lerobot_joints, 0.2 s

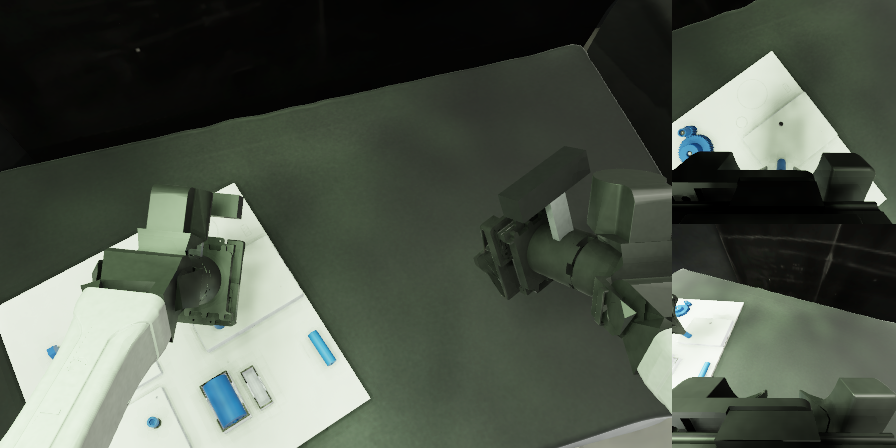R joints -13 73 49 -21 -25 -23, 331 -268 134, 72 27 -64, 35 -94 0, 48. L joints -23 112 86 -42 0 0, 382 88 64, 34 -14 -93, -38 -92 0, 39. Camera 140 -7 754, 41 -12 -90, -29 -96 0
{"right_j1.pos": -13.0, "right_j2.pos": 72.7, "right_j3.pos": 49.0, "right_j4.pos": -21.4, "right_j5.pos": -25.0, "right_j6.pos": -22.6, "right_grip.pos": 65, "left_j1.pos": -23.1, "left_j2.pos": 112.3, "left_j3.pos": 85.7, "left_j4.pos": -41.8, "left_j5.pos": -0.3, "left_j6.pos": -0.3, "left_grip.pos": 53}

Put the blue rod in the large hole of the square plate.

{"right_j1.pos": -13.0, "right_j2.pos": 72.7, "right_j3.pos": 49.0, "right_j4.pos": -21.4, "right_j5.pos": -25.0, "right_j6.pos": -22.6, "right_grip.pos": 64, "left_j1.pos": -23.0, "left_j2.pos": 112.8, "left_j3.pos": 82.4, "left_j4.pos": -39.5, "left_j5.pos": 0.1, "left_j6.pos": 0.2, "left_grip.pos": 53}
